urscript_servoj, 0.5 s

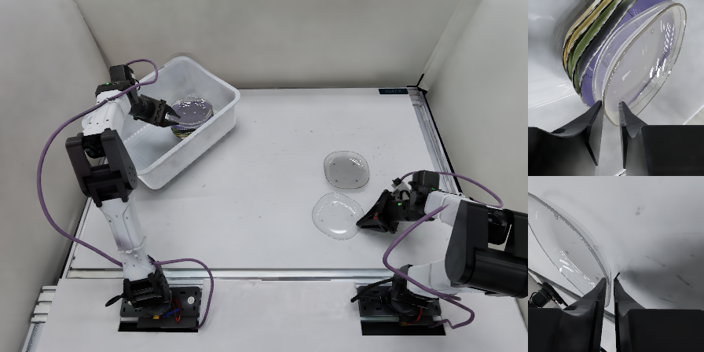R joints -15 83 29 -25 -37 19, 211 -245 24, 31 54 -78, -40 -67 -62, 3. L joints 12 131 115 -47 22 -57, 535 324 115, 49 -28 -83, 75 -36 56, 16. Camera -124 22 856, 51 2 -86, 0 -100 -2
servoj([-0.2585, 1.4538, 0.5102, -0.4280, -0.6484, 0.3395]) # right
rq_move(245) # right
servoj([0.2021, 2.2908, 2.0092, -0.8225, 0.3774, -0.9932]) # left
rq_move(204) # left

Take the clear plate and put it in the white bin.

servoj([-0.1393, 1.3454, 0.6092, -0.5354, -0.6152, 0.5044]) # right
rq_move(255) # right
servoj([0.2001, 2.1098, 1.9193, -0.9117, 0.4264, -0.9301]) # left
